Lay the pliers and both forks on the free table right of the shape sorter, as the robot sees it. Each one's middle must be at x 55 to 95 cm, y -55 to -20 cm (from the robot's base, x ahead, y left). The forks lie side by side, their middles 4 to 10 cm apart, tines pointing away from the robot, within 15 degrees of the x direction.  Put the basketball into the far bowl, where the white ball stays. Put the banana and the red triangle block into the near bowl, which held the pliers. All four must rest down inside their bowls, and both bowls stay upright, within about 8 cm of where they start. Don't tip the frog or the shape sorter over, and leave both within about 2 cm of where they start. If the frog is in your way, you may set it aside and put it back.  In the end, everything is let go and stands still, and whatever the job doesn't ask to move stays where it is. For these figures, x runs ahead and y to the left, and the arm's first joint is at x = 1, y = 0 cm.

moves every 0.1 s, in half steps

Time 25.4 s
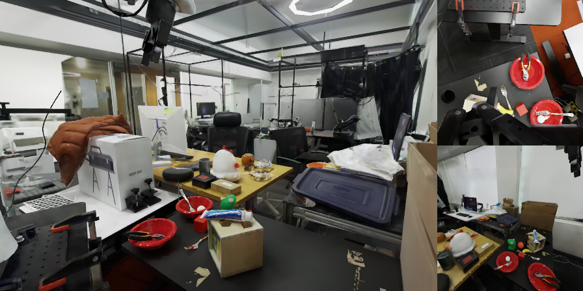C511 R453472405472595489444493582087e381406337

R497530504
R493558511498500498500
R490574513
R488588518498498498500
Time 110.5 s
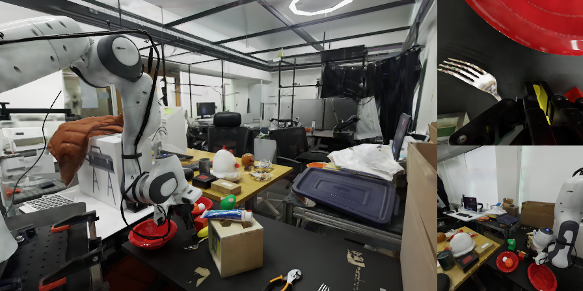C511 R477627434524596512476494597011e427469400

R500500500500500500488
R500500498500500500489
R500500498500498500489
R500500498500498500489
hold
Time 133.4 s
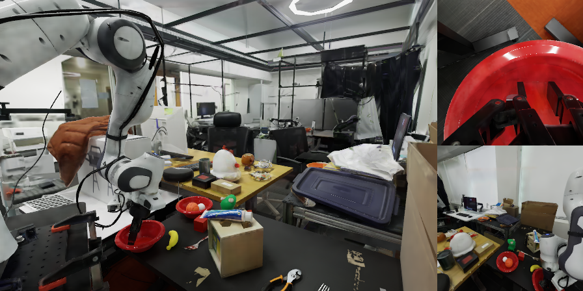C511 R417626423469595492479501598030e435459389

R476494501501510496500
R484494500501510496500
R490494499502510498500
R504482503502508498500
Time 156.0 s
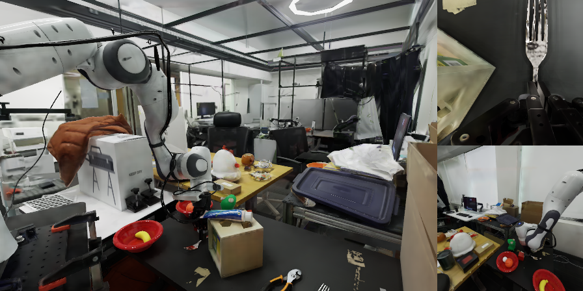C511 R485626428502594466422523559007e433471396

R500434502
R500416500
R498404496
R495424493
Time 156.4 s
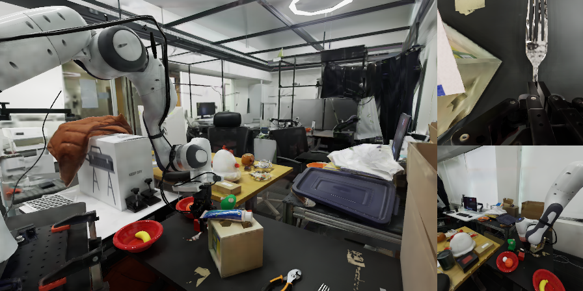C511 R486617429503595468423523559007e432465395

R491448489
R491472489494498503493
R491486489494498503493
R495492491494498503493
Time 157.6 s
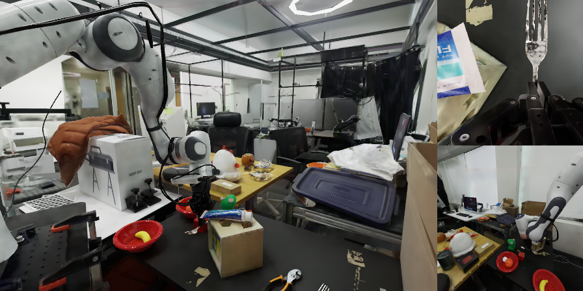C511 R484611428502594465422523559007e431459393

R502504502
R502504502
R502504502
R502504502
R502504502
R500504502
R500504502
R500504502
R500504502
R500504502
R500504500
hold
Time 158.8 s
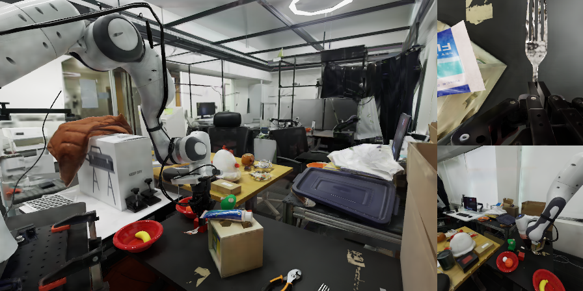C511 R485611428502594465422523558007e431460394

hold
hold
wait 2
R491472511503514496493
R485446524507528491493
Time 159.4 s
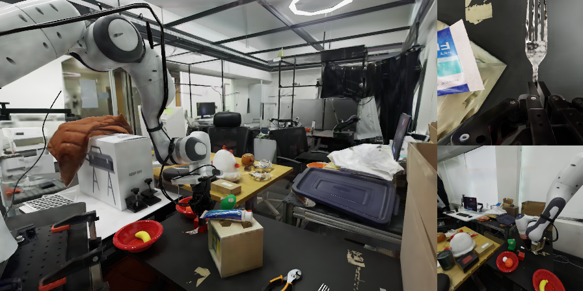C511 R485611429502594466424524560006e430459394

R481418529510542487493
R477394527512550484493
R480384504512554484493
R484382486512556486493
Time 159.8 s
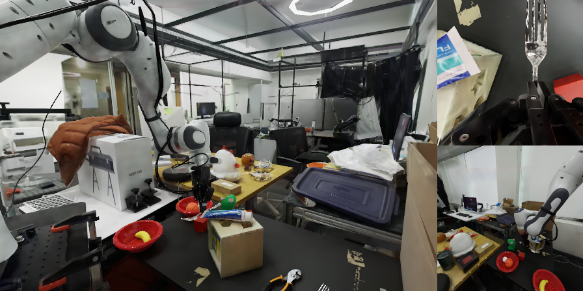C511 R486600435504595470440526576006e427452392

R495390464512556486493
R502398451515556488493
R509410442515558488493
R513420440517558488493
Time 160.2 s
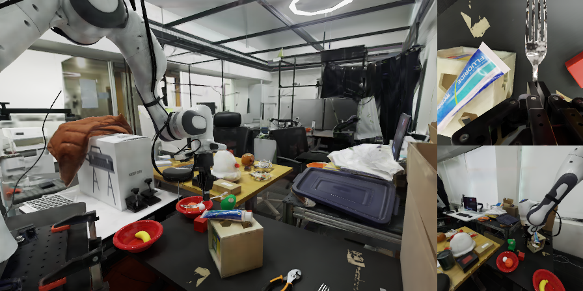C511 R489587431504596473460526588006e424443388

R519430439519558488493
R523440441519556488493
R526448438519556490493
R528456438521558489493
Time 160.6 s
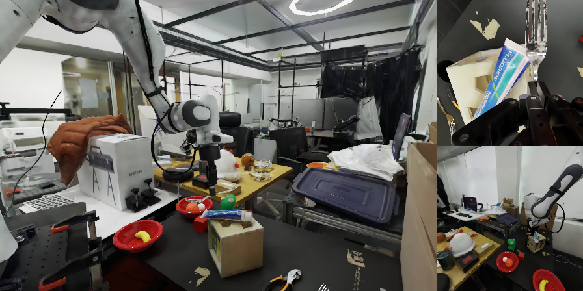C511 R496578421504598478490522597006e423436382

R530462438521558489493
R532468437521558489493
R532472437521558491493
R535476439521558491493
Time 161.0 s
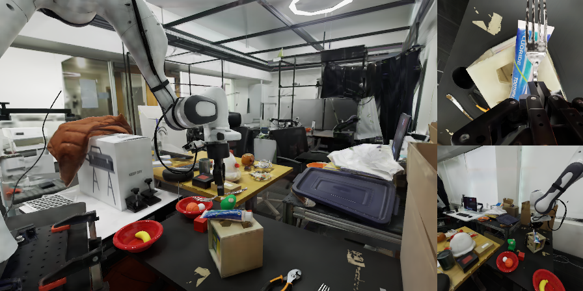C511 R504574412504599484517515597006e424433377

R537480439519558492493
R537482441519558492493
R537486441519558494493
R537488441519558494493
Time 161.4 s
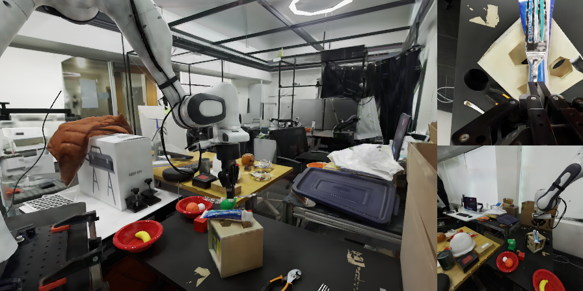C511 R512573403504599490543508590006e426432374

R539490441519558494493
R541492440519558494493
R543494442519558494493
R545496444518558496493
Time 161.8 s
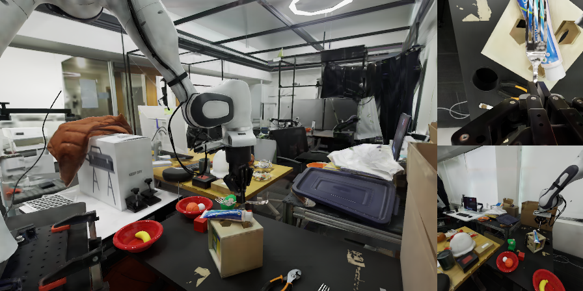C511 R519572394504600496565501576006e429432370

R549498443518558496493
R553500445518558496493
R555506445518558498493
R557512444516558498493
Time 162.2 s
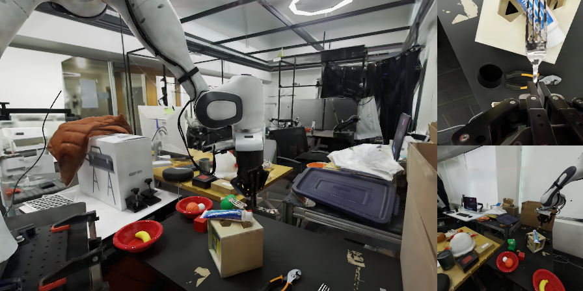C511 R526571385504600503583495556006e433433366

R559520444516560500493
R559522444516560500493
R560528446516560502493
R558530446517558504493
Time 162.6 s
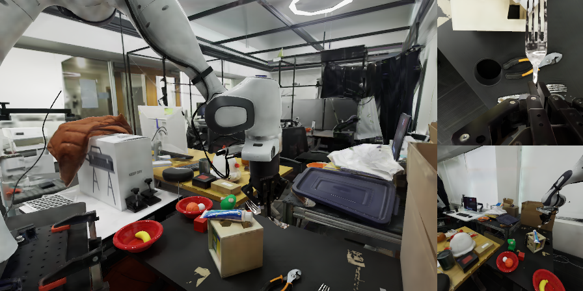C511 R534574376506600508595492532006e438437363

R556534449517558506493
R556536449517558506493
R554542451517560508493
R555546453519560508493
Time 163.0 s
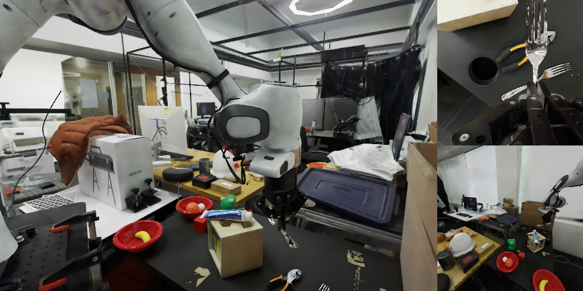C511 R541578369506599512599493509006e443442361

R555554455519558510493
R553558457519558510493
R553562459519558510493
R554566461519560510493
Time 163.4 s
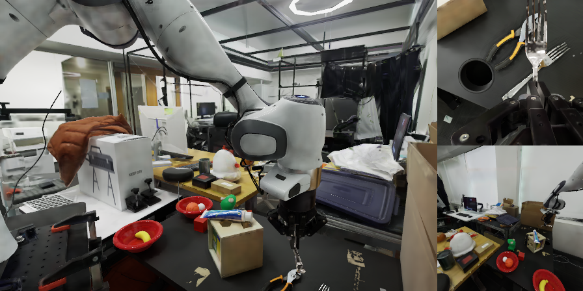C511 R548586360505598517598498479006e450451357

R554568461519560510493
R554572461522560511493
R554574461522558511493
R553578459522558511493
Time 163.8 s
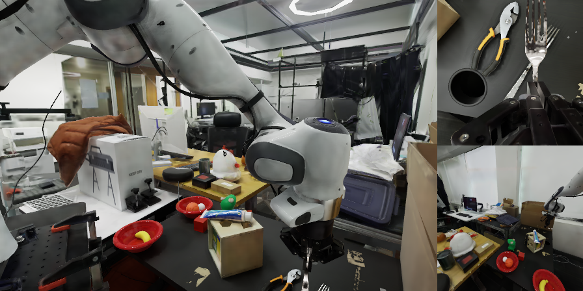C511 R554596353505597523589506454006e456462353

R550584461520558512493
R548588464520560514493
R543594472520558514493
R539590477520554512493
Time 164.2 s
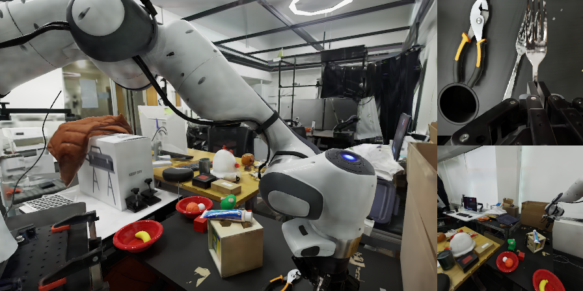C511 R558608348505596528574515434006e460475348

R534574486517544508493
R529562490515534506493
R526550495512526502493
R524542497510520503493
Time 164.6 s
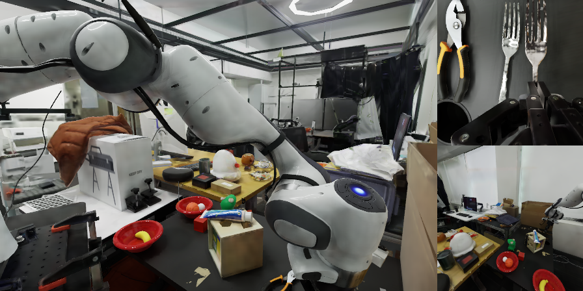C511 R559618346505595530565520426006e462486345

R520530497510516501493
R518526498510514499493
R516522496508514499493
R515520494508512499493
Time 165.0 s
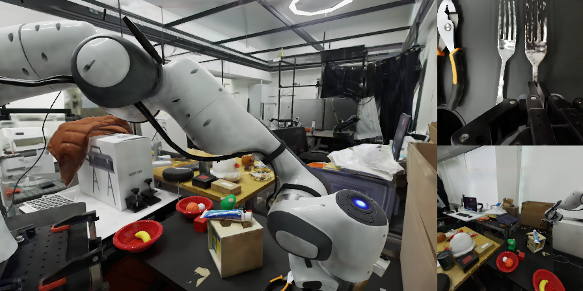C511 R560622346505595531563521426006e462491344

R513518494508512499493
R513518494508512499493
R511518495508512499493
R511516495508512499493
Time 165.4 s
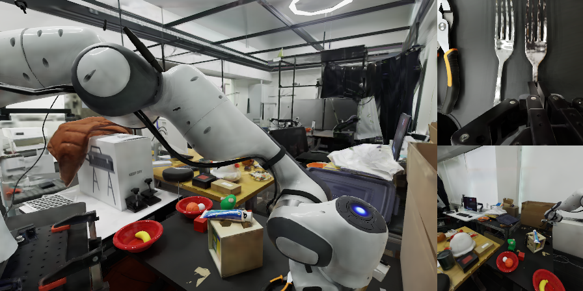C511 R560625346505595531563521426006e462494344

R511510495508512499520
R511506493508512499520
R511500493508512499519
R511498493508512499510
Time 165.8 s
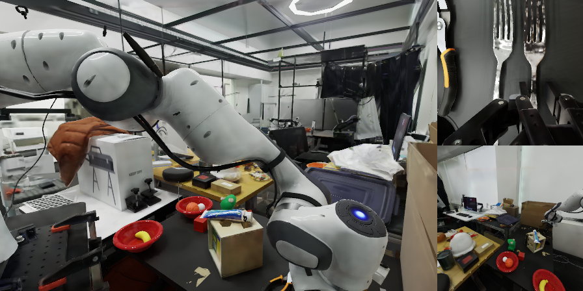C511 R560626346505595531563521426026e462495343

R511498495508512499500
R509498495508512499500
R507500493506510499500
R505500495504506499500
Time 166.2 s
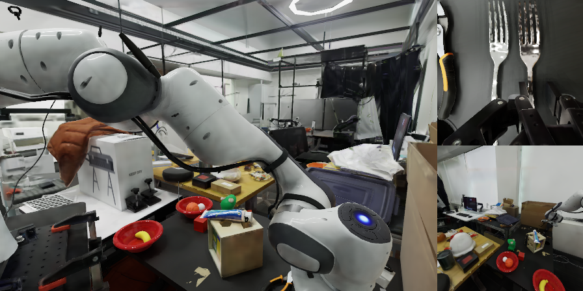C511 R561626346507594534560523424026e462495342

R504502498
hold
R501502504
R499500504
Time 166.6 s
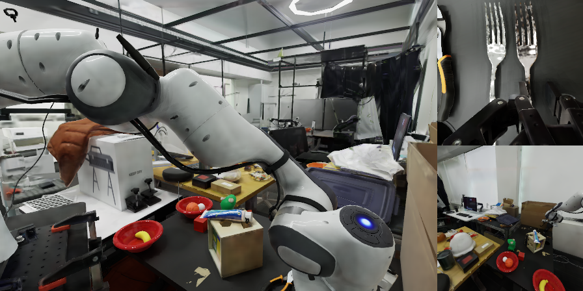C511 R562626346507594534560524423026e462496341

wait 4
R497472492
R496444486
R495402491
R489368495
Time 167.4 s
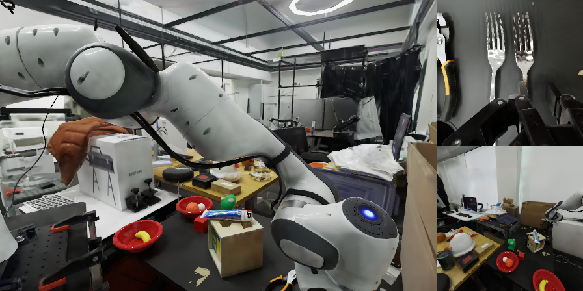C511 R564621345509593534560523423026e462492342

R477380527498494502500
R465404557496490502500
R457438572496488502500
R451464579492474497500
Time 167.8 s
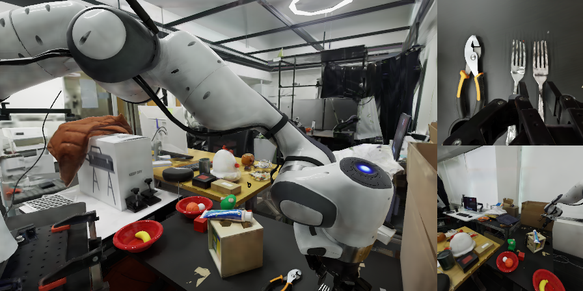C511 R565607355508593536563523426026e461480346

R455476576489464489500
R465484545489470489500
R470482546488464485500
R472478550490458483500
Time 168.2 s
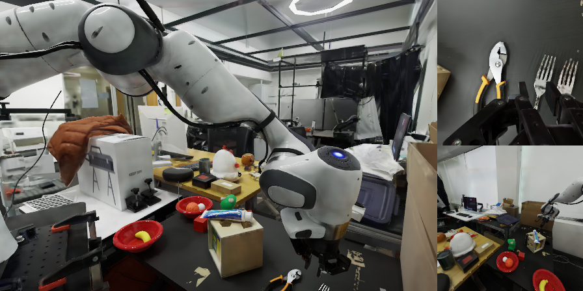C511 R562606366508594534575517435026e460477353

R471476560490450481500
R472474568487448479500
R471474572487446479500
R471474572485446480500
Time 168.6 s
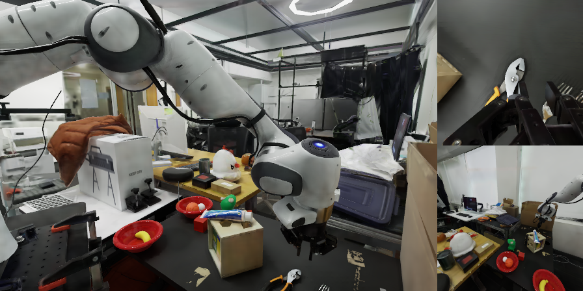C511 R561604378509594533589507455026e458474358

R472474568485444480500
R474476566485444480500
R474476564485444480500
R476476562485444480500
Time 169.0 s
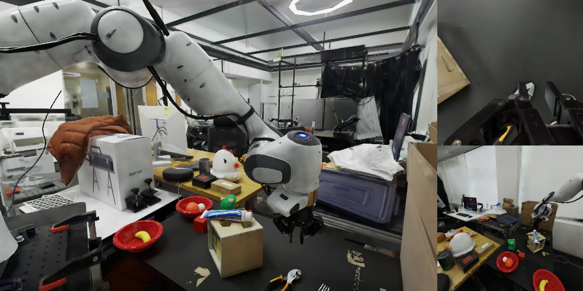C511 R559602390510595531597497476026e456473362

R476478562485444480500
R476478562485444480500
R476480562485444480500
R474480562485444480500
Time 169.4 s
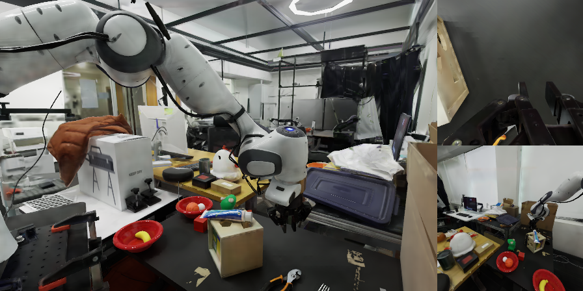C511 R557600403512595528599486506026e454472367

R473482560485444480500
R473482560485444480500
R471484560485444480500
R472484562485442480500
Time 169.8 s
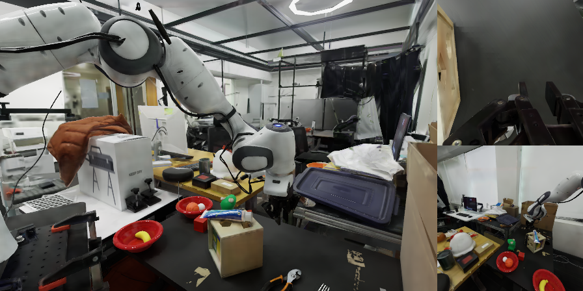C511 R555599413513596527594479529026e452472371

R470486562485442480500
R470486562486442482500
R468488563484442482540
R470490562483442480540
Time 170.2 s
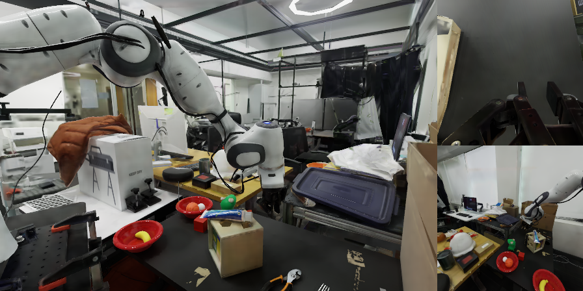C511 R551599425514596524578475557034e450472376

R470492564485442480540
R470494566485442480540
R468498565486442482540
R468502565486442482531
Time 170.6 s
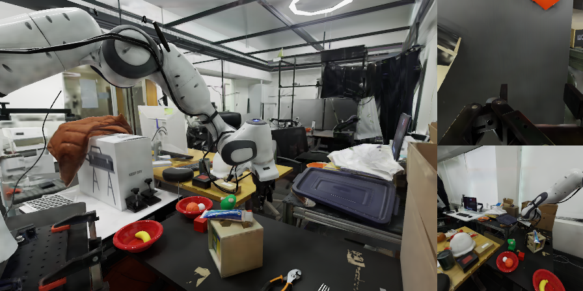C511 R546598436515596522558473577070e447472380

R466506567486442482522
R466508569485442480513
R467512573485442480500
R467514575485442480500
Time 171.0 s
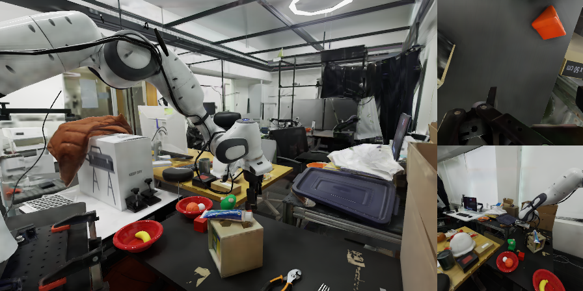C511 R539599447516597520534476591087e444473384

R469514572486444482500
R474514566488450481500
R481512557488456483500
R486510546490462485500
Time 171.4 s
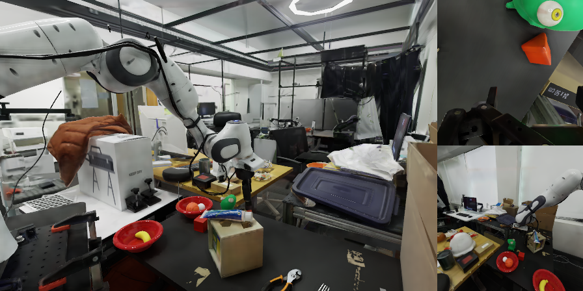C511 R533601457517597518513479597087e442475388

R492508535492468487500
R495506527493472489500
R499506522493476491500
R499504520495480491500
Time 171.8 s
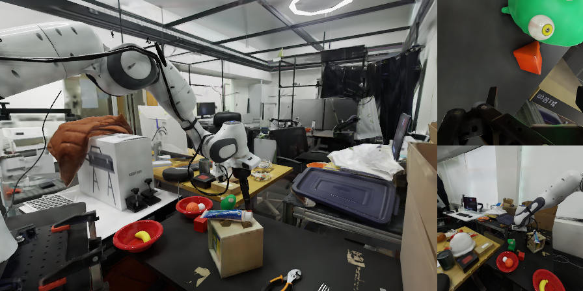C511 R531602461518597518503481598087e440477390

R498504518495480493500
R496504519493480493500
R496504519493480493500
R496504515495484493500
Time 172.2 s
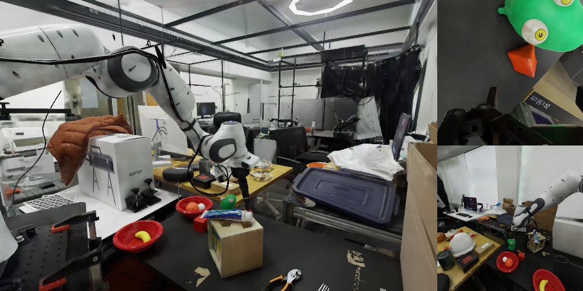C511 R530602464519597518497482598087e440478391

R497504508495486495500
R501504504495488495500
R504502501495490495500
R504500499495490495500
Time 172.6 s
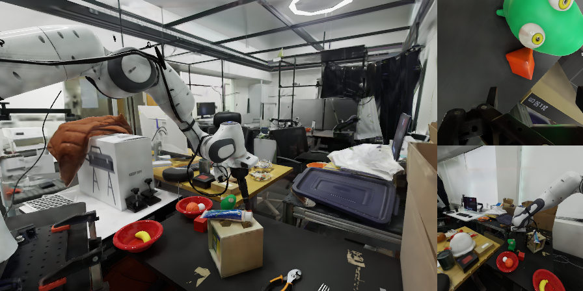C511 R530602465519597518495483598087e440479391

R504500499495490495500
R504500499498492496500
hold
hold
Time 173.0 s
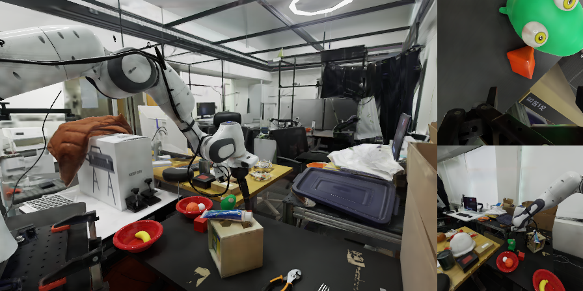C511 R530602465519597517491484598087e440479391

hold
hold
hold
R504506498506516503500
R504512498511530507500
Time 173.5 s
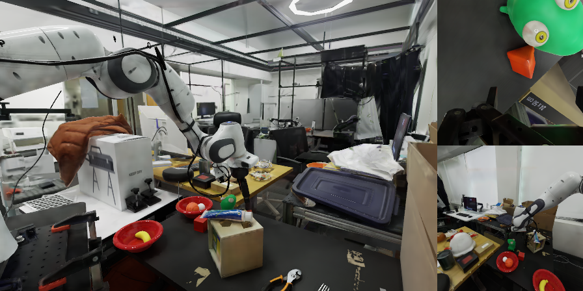C511 R530603464519597517493484598087e440479391

R504516498518544512500
R504518498522550515500
R504516499524554517500
R504516501524554517500
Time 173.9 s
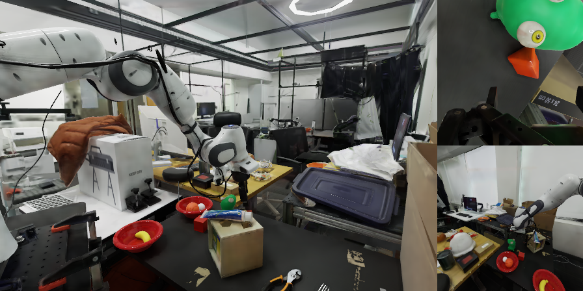C511 R531605463519596520512478597087e440481391

R501514504525554519500
R499514506525554521500
R497512508525556521500
R499512508527556523500
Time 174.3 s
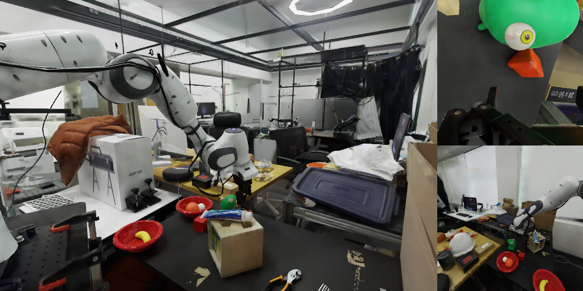C511 R532607462517596524537471588087e441482390

R499512508527556523500
R499512508525554523500
R501514506525554525500
R499514508525554525500
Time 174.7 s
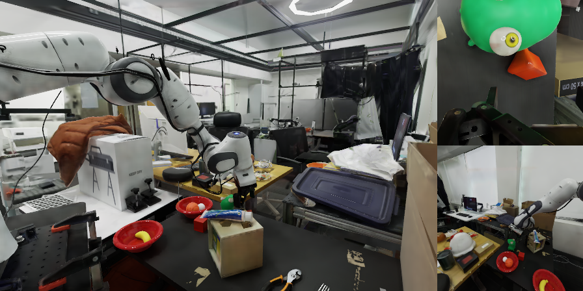C511 R532610461514594530562468571087e443484388

R499514508525554525500
R499514508524554527500
R499510510519542520500
R498504512514528514500
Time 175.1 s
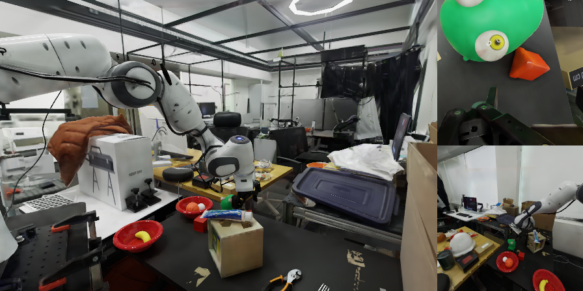C511 R533612461513593534578469554087e444487387

R496500515511516509500
R494496515509512507500
R496496513509510507500
R496496513507510507500
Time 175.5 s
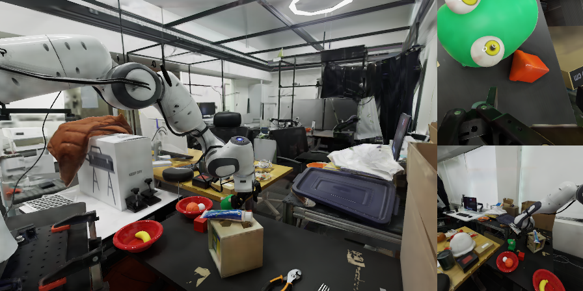C511 R533612462512593536581470550087e444487387

R497496508507506505500
R497498504504504503500
hold
hold
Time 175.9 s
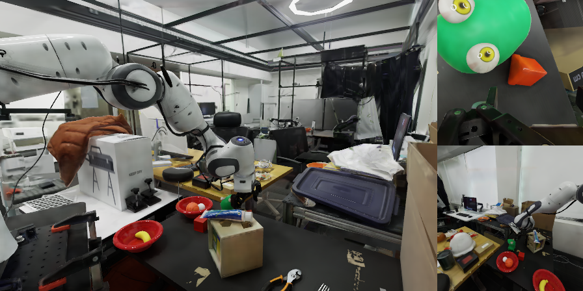C511 R533612462512592538583470547087e445487386

hold
hold
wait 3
R501520508498498500481
R504538516498498500481
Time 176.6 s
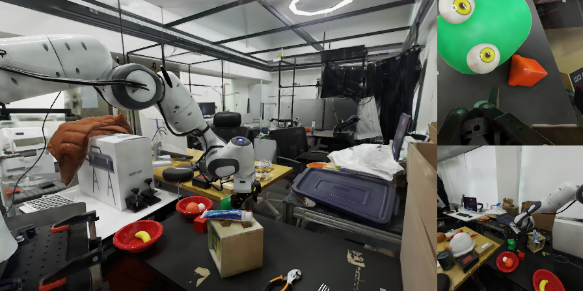C511 R533613463512592538583470547079e445489386

R507552521498498500485
R507560525498498500495
R509556525
R511548523
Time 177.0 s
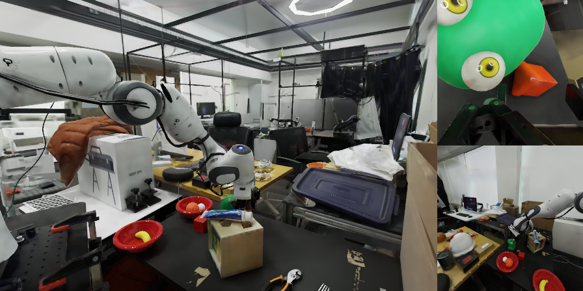C511 R532620465511591539583470547069e444498386

R512536519
R512528517
R512518513
R509510507494498499500
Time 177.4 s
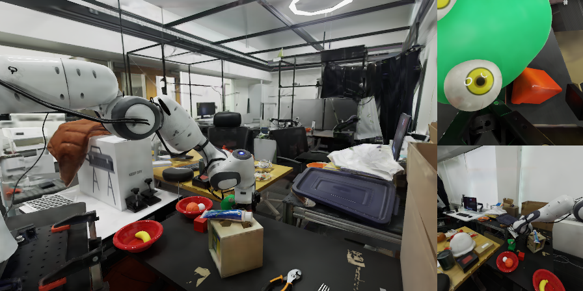C511 R533624467511591540583470547069e442506386

R506506503494498499500
R502502502494498499500
R502500500494498499500
R500500500494498499500
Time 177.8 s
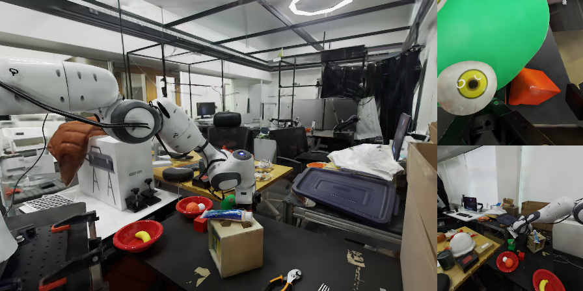C511 R534624468511591540583469547069e442508386

R500502500494498501460
R500502500496498501460
R500502498498500500460
R502502498500500500460
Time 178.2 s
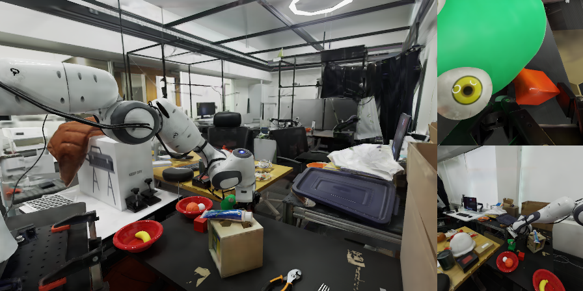C511 R534624468511592538582470548050e441509386

R499504496500500500460
R497506494498500500460
R497506494498500500460
R497506494498500500460
